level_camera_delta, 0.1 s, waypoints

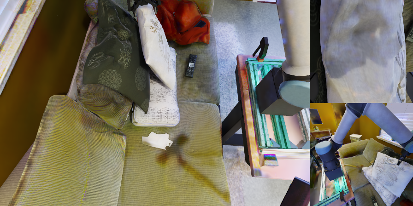R -45 637 785, 11 99 3, 98 -11 16, 85. Camera 1154, 0 89 45, 100 0 0

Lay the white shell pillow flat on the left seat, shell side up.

R504524501500500500501
